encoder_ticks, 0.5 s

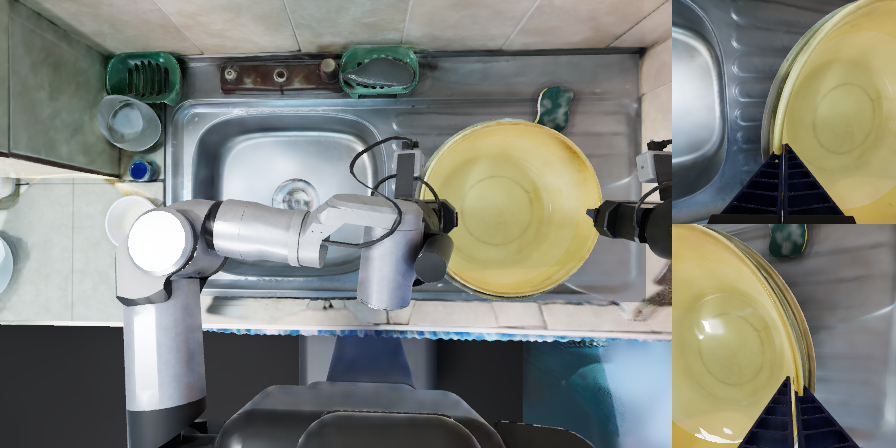R joints -40 -112 49 -109 -116 52 -80, 327 -397 243, 25 21 -95, 0 -98 -21, 5. L joints -89 28 -65 -105 68 81 -10, 332 -113 245, 26 -28 -92, 0 -96 29, 3. Camera 297 -7 1033, 1 7 -100, 0 -100 -7
1588,778,2607,809,723,2639,1133,5,1032,2362,1305,851,2823,2973,1932,3

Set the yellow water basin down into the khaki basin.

1597,791,2617,816,737,2622,1131,0,1045,2353,1291,859,2808,2960,1934,0
